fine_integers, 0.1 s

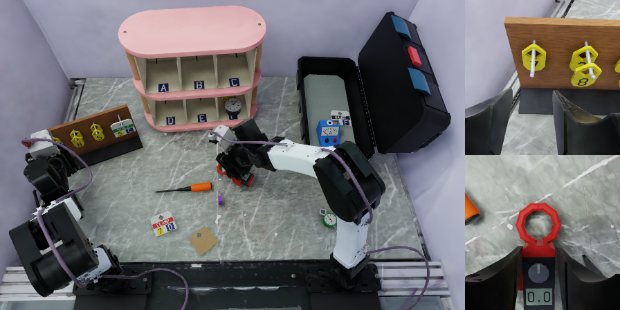R 330 -9 34, 32 54 -78, 87 -49 1, 34. L 324 487 130, 90 39 -20, 40 -92 0, 41. Camera -185 13 961, 52 -3 -85, -2 -100 2
33004,-909,3419,-23239,-13566,-8241,3430,32428,48658,13034,-22067,-4657,-17993,4065

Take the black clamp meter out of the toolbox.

32911,-811,3420,-23239,-13566,-8241,5044,32448,48657,13052,-22065,-4643,-17996,4164
